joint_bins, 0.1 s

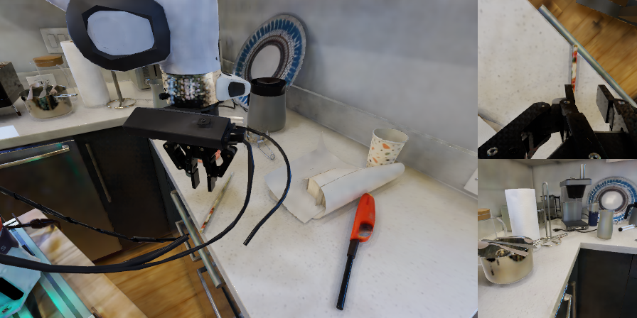R joints -17 -14 -28 -138 -7 126 -60, 322 -331 112, 0 0 -100, -32 95 1, 29. Camera 67 -597 405, 68 48 -55, 57 -82 0

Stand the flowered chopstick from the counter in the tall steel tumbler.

128 133 127 125 130 136 126 86
